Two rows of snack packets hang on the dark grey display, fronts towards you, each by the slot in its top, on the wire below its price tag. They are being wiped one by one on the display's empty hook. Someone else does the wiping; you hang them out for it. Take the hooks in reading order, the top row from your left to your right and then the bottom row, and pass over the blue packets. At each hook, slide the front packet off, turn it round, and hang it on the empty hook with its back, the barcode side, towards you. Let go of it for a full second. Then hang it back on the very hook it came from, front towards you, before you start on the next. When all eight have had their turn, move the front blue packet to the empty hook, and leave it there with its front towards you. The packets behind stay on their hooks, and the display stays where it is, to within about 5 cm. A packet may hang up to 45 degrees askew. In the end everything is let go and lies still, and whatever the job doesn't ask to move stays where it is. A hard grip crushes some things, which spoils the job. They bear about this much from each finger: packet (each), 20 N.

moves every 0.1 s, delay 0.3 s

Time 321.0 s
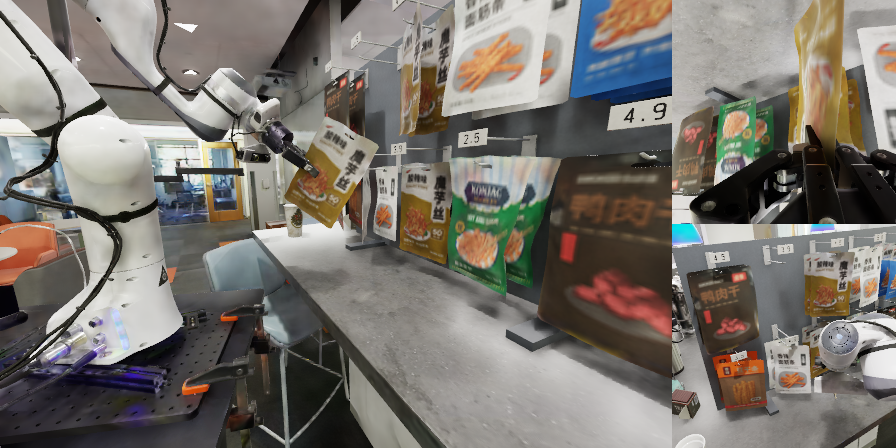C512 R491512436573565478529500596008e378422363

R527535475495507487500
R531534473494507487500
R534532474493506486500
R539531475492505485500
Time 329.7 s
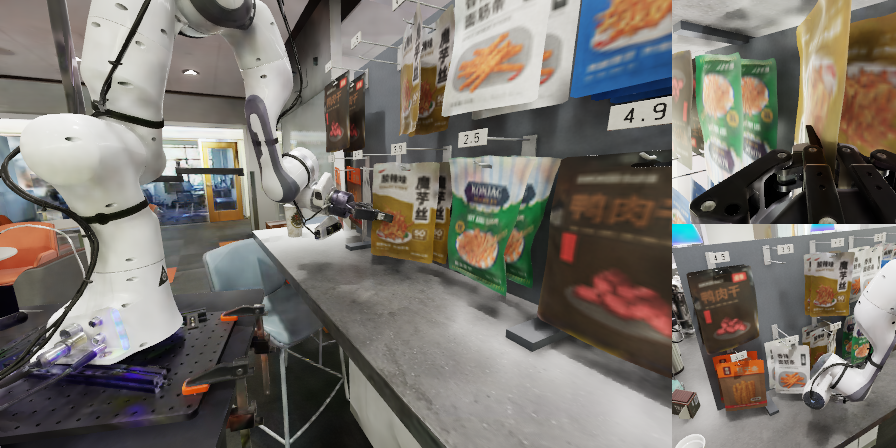C512 R539539427589524461540501592010e442429390

R500502500501501501505
R499503500
R499503500
R499503500
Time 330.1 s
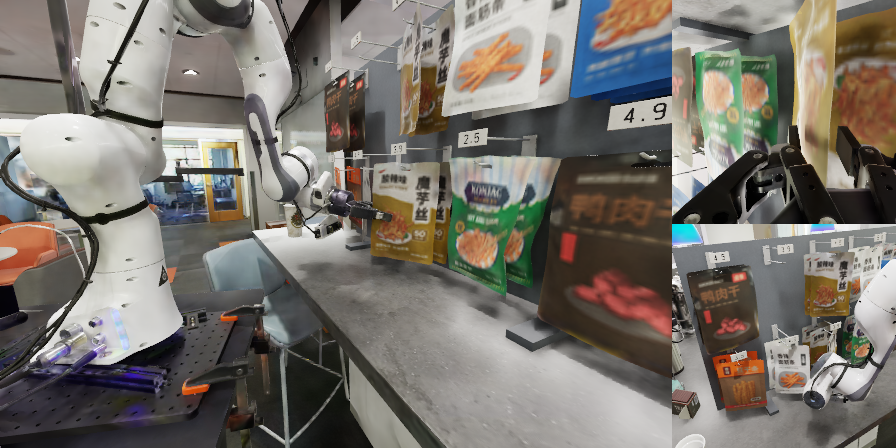C512 R539538427589523461540500592034e442428390

R500503500
R500502500
hold
hold
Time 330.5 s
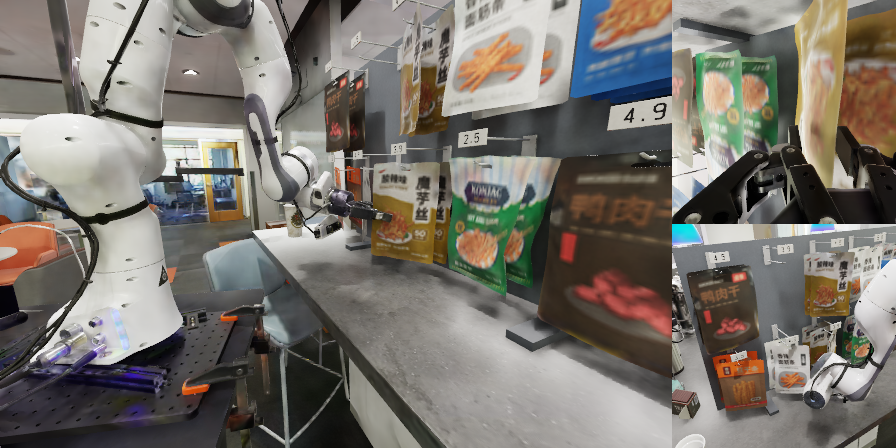C512 R539539427589524461540500592034e442428390

R501492500501500502500
R501484499502500504500
R501468499503500507500
R501452498503499510500
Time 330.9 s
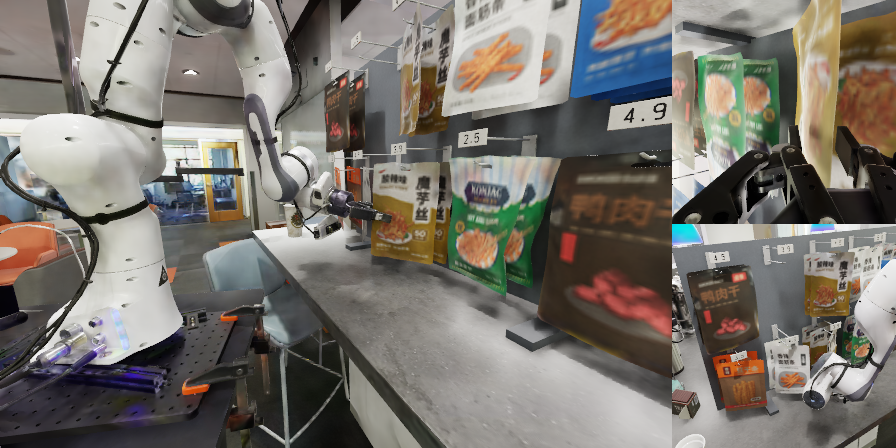C512 R538539427589525461540500591034e440427389

R500440499503499512500
R498433499503498512500
R497437500502498511500
R497444500501498510500
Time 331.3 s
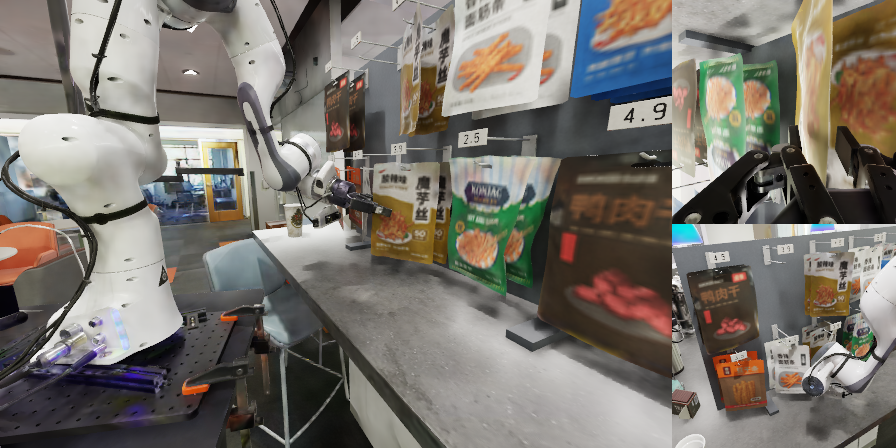C512 R539531428585536462542498591034e431423387

R499459502500498508500
R502472504499498507500
R505485507499498505500
R508493509498499504500
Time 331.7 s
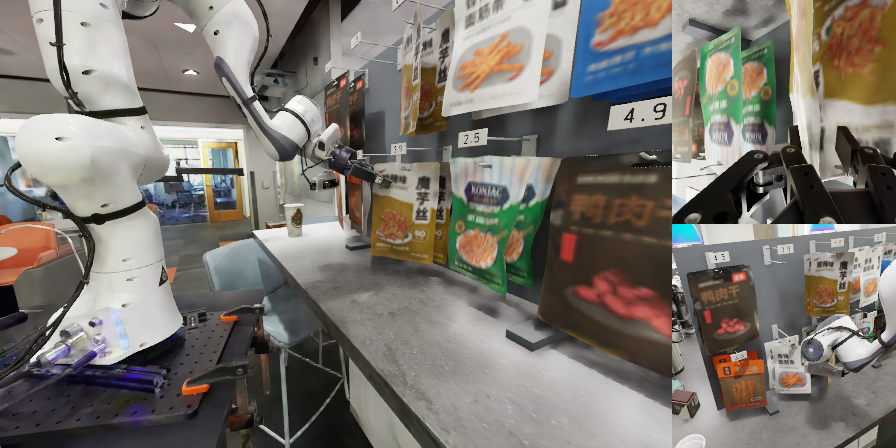C512 R538515429581546464541497591034e416418384

R511499511498499503500
R513502513497499503500
R509500513497500503500
R505497512497500503500
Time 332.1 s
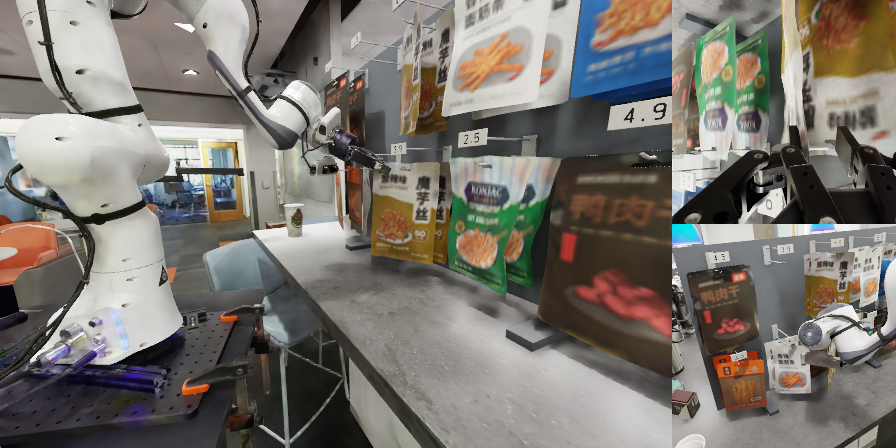C512 R538508432580549466540497591034e411418383

R497490510497500503500
R490484507496500502500
R482478505496500502500
R476474503495499501500
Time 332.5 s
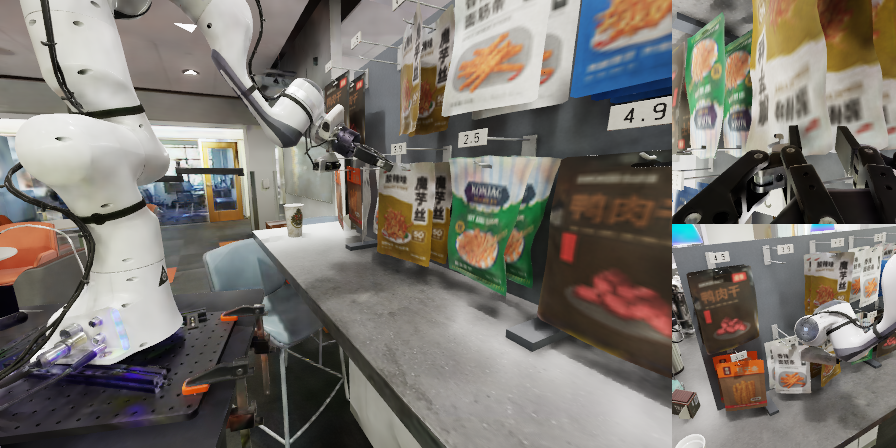C512 R540506436580551468540496592034e412418383

R467473501495498501500
R459476498495497501500
R453487487495497501500
R451495477495497501500
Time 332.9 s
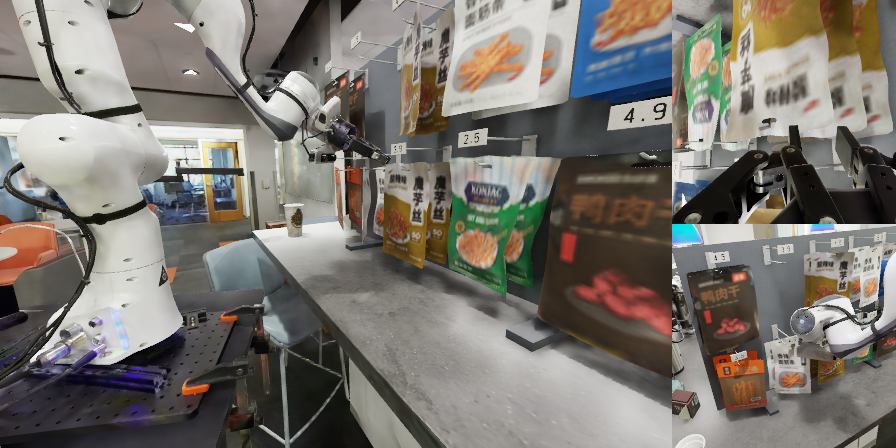C512 R536501439579552469539496592034e407418383

R457502472496497501500
R466491457493501494500
R473479445491505488500
R479473441491503486500
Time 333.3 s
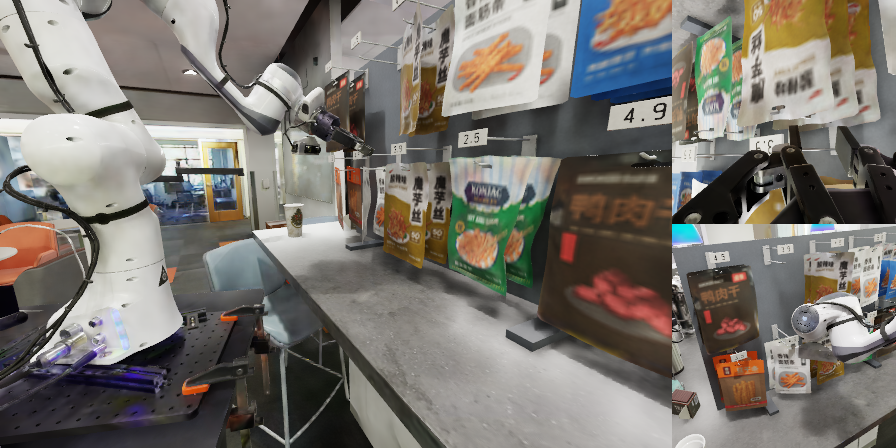C512 R524496439580553471537496593034e394418380

R482471441491500486500
R484472443492497487500
R487481457494496491500e450522485
R494486458496493497500e459521482
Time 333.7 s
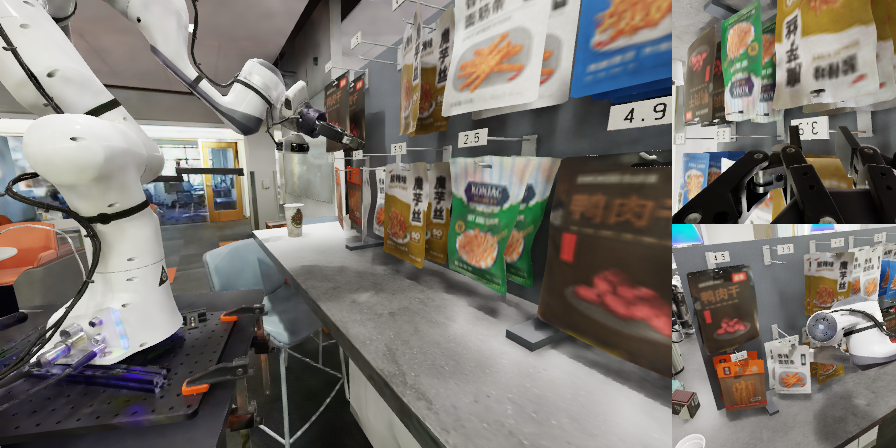C512 R517491427583545467538498592034e379421376

R501489457497490502500
R507490451497488505500
R516492451497492508500
R521496457497496509500
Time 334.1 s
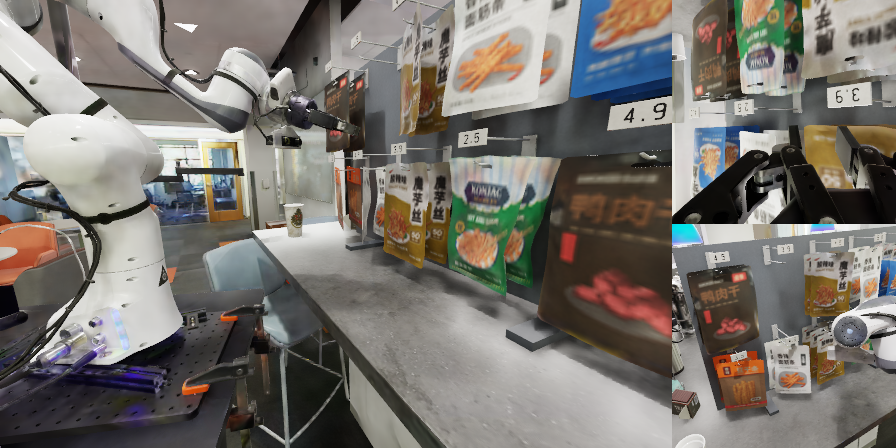C512 R515484416588537470534496594034e366426371

R524499465497499509500
R525502473497500509500
R521504483497500508500
R522506488497501507500
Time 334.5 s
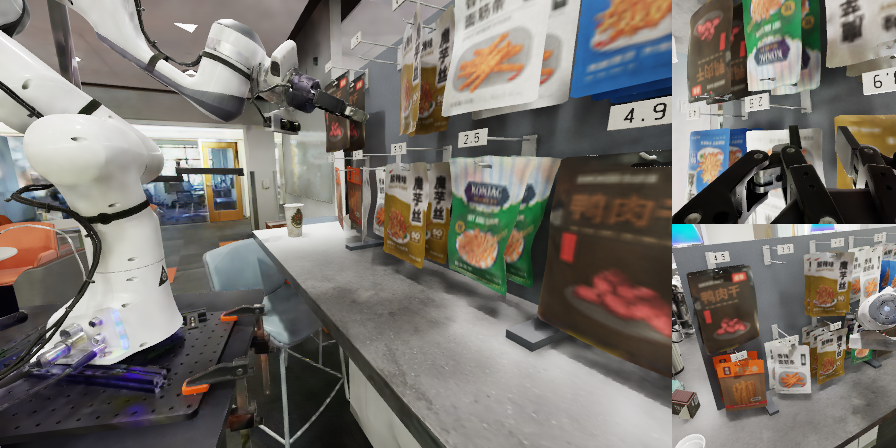C512 R519480402587543477528495596034e362429365

R522508490497501506500
R522509491496502505500
R521509491496502505500
R520508491496502504500
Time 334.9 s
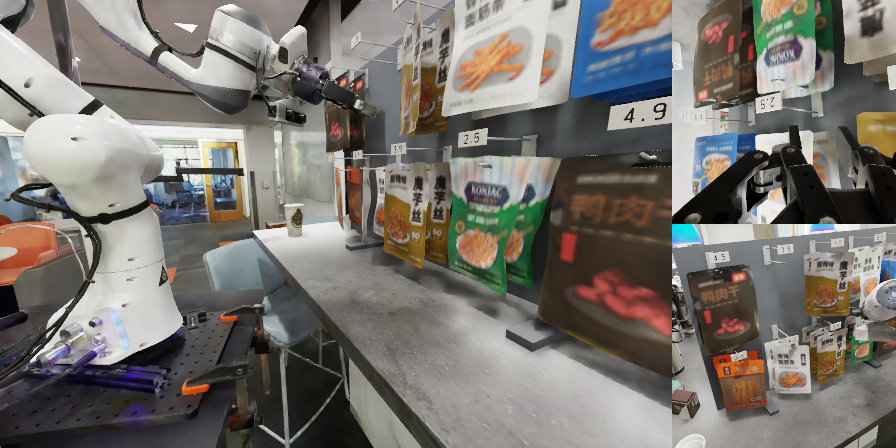C512 R523479397585548477529495596034e365427364

R519508491496502504500
R518507490496502504500
R518507490496502504500
R516507491496502504500
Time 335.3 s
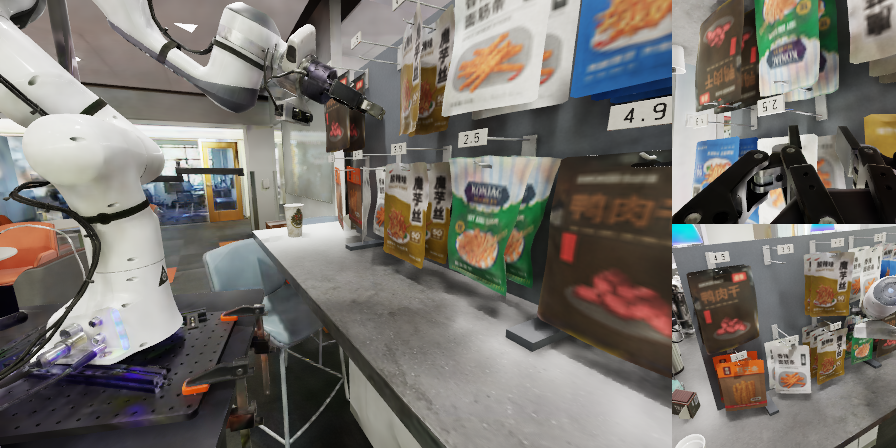C512 R526480395583550476530496595034e369425365

R513507493496501503500
R511507494496501503500
R509506494496500503500
R508506494496500503500
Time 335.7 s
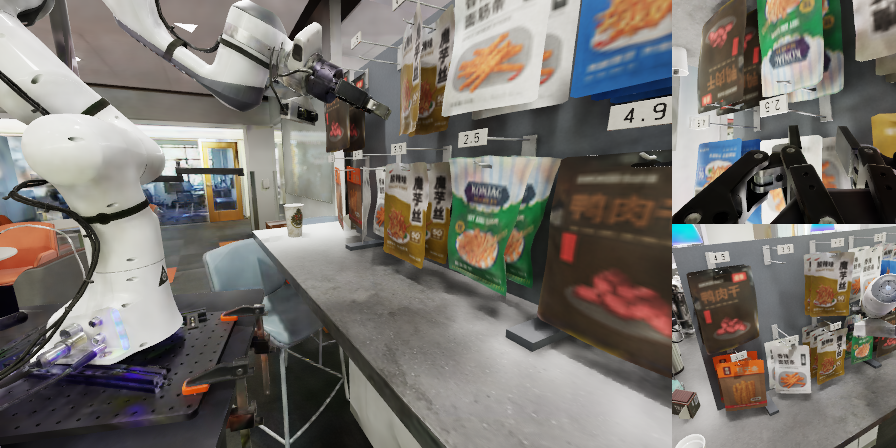C512 R529480394582551475532496595034e371424366

R508506494496500503500
R507505495497500502500
R505504497497500502500
R503502499
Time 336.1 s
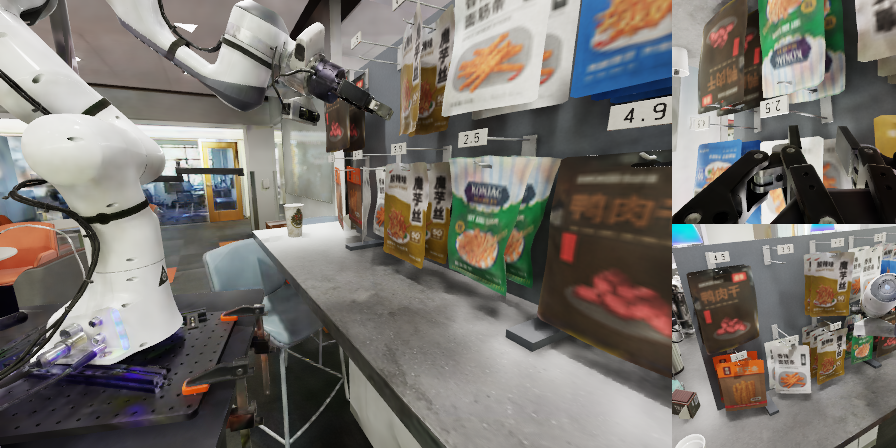C512 R530481394582551474532497595034e373423366

hold
hold
R498498500
R498498499
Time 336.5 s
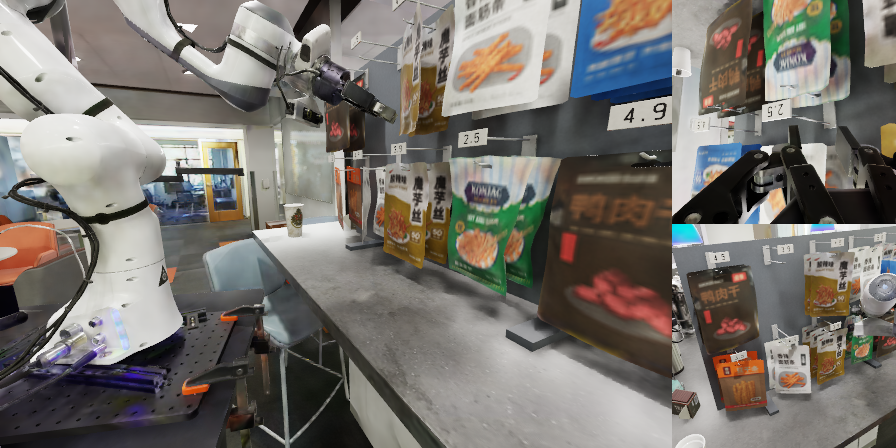C512 R531482393581552473532500595034e375422367

R498499499
R498499499
R498499500
R498499500
R498499500
R498499500
R498499499
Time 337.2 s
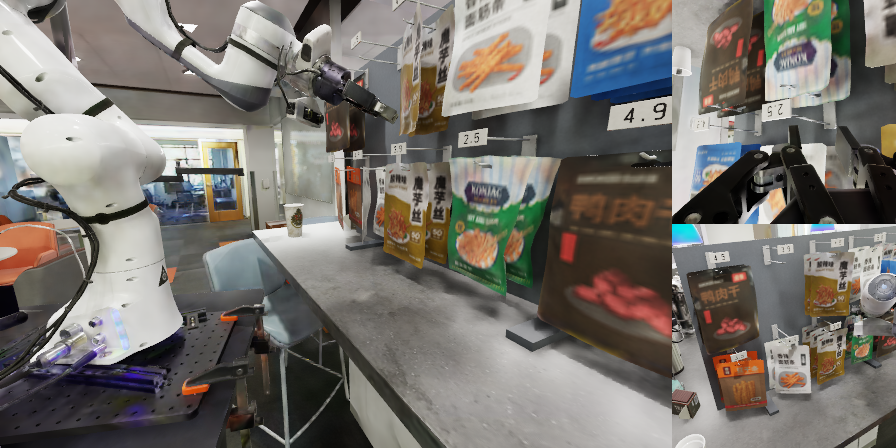C512 R532482393581552473532500595034e375422367

hold
hold
hold
R499502500
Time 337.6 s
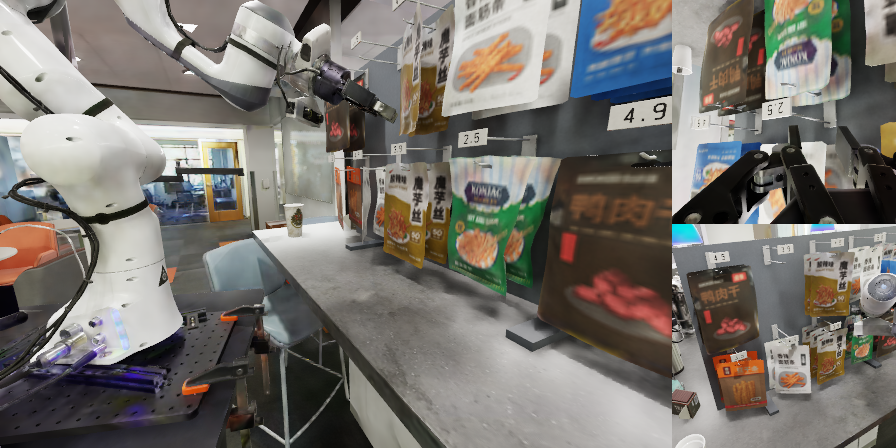C512 R531482393581552473532501595034e375422367

R499502500
R499502500
hold
hold
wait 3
